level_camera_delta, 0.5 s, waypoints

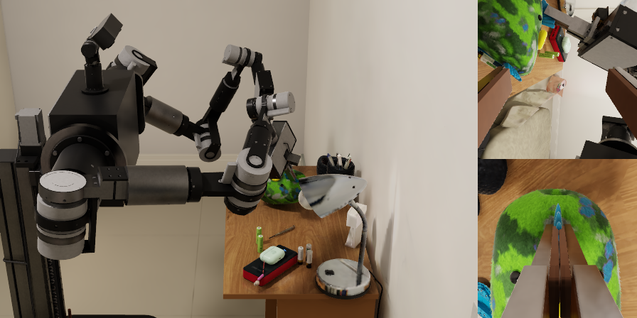R 153 963 1888, 39 86 34, -36 48 -80, 0. L 92 874 2066, 12 40 -91, 5 -92 -39, 58. Camera 1083, 0 43 90, 100 0 0

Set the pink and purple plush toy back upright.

R512520480510513507499 L500500500500500500500
